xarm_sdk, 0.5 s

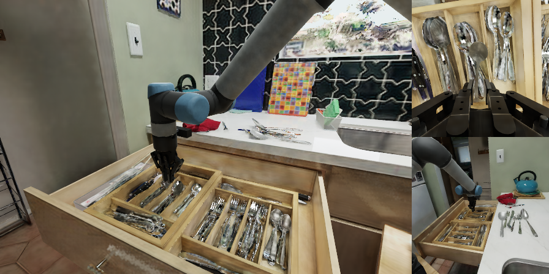R 685 154 -73, 1 0 -100, -98 -18 0, 16. Camera 207 454 261, 66 -67 -33, -71 -70 0
arm.set_servo_cartesian([685.0, 153.6, -72.7, -179.7, -0.2, -79.4])
arm.set_gripper_position(157)

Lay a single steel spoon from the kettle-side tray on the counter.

arm.set_servo_cartesian([688.4, 157.2, -87.4, -179.9, -0.1, -79.4])
arm.set_gripper_position(154)
